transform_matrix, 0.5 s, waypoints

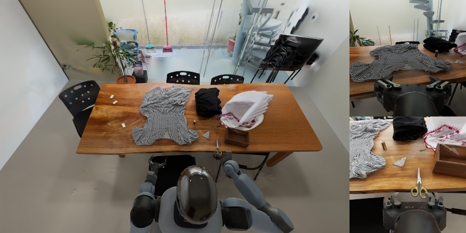R 476 -275 82, 68 4 -73, 4 -100 -3, 73. L 415 203 97, 95 -15 -28, -16 -99 0, 103. Camera -100 76 1274, 62 2 -78, 6 -100 2
right matrix: 0.732 0.037 0.680 0.476 0.009 -0.999 0.044 -0.275 0.681 -0.026 -0.732 0.082; gripper: 0.073
left matrix: 0.276 -0.160 0.948 0.415 -0.047 -0.987 -0.153 0.203 0.960 -0.003 -0.280 0.097; gripper: 0.103

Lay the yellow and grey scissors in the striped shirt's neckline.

right matrix: 0.847 -0.017 0.532 0.499 -0.014 -1.000 -0.009 -0.303 0.532 0.000 -0.847 0.068; gripper: 0.060
